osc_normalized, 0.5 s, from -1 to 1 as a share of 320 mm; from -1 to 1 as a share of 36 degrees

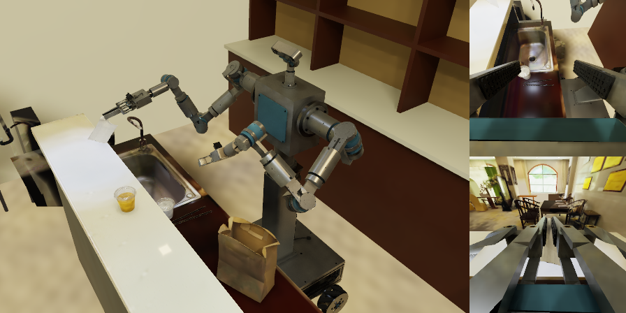R 689 -454 435, 98 0 -21, 0 -100 1, 8. L 430 28 356, -5 -74 -67, -100 7 0, 92. Base. Camera 1170 1314 1393, -46 -68 -56, -83 56 0

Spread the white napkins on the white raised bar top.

[0.014, 0.078, -0.032, 0.006, 0.028, 0.001, 0.95, 0.000, 0.000, 0.000, 0.000, 0.000, 0.000, -0.98, 0.000, 0.000, 0.000]
